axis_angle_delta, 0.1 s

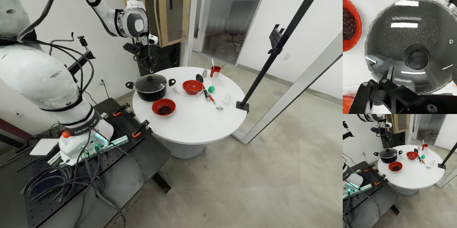R 469 174 213, -1 1 -100, 5 100 1, 88. Camera 53 -462 595, 46 47 -76, 69 -73 -3

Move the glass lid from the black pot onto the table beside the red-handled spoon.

position: 0.4 0.2 0.0; rotation: -0.54 -0.79 -0.29 1.0
